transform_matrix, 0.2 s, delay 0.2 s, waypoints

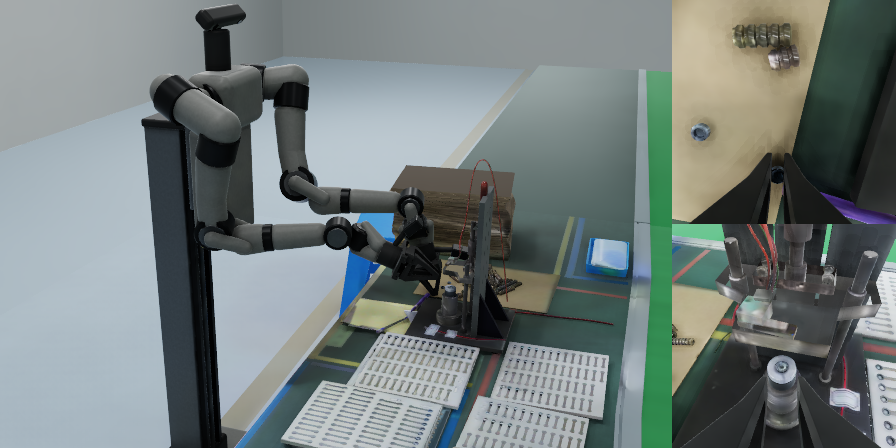R 560 -2 134, 91 19 -37, 21 -98 1, 19. L 530 159 15, 27 4 -96, 18 -98 1, 8. Base. Camera 908 -1657 868, -31 89 -34, 94 33 0
right matrix: 0.361 0.212 0.908 0.560 0.087 -0.977 0.193 -0.002 0.929 0.010 -0.371 0.134; gripper: 0.019
left matrix: 0.947 0.179 0.268 0.530 0.174 -0.984 0.043 0.159 0.271 0.006 -0.963 0.015; gripper: 0.008
base: 0.000 0.000 0.000

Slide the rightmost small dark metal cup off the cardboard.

right matrix: 0.361 0.214 0.908 0.560 0.087 -0.977 0.195 -0.002 0.929 0.009 -0.371 0.134; gripper: 0.020
left matrix: 0.950 0.170 0.262 0.528 0.167 -0.985 0.035 0.169 0.264 0.011 -0.964 0.015; gripper: 0.000
base: -0.001 0.000 0.000
